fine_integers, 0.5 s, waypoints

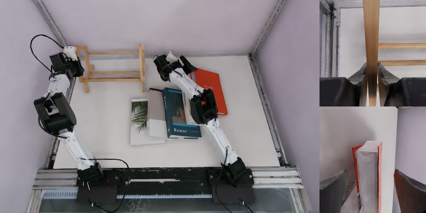R 538 -155 114, 63 -65 -42, 0 -55 84, 69. L 557 453 143, 84 -3 -54, -3 -100 1, 11. Camera -139 -19 965, 48 3 -88, 0 -100 -4
53845,-15461,11375,20487,3942,7266,6941,55698,45274,14336,27358,-302,15035,1085

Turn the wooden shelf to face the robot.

53697,-15556,11497,20422,3963,7218,6850,55312,45420,13855,27583,-66,14816,0
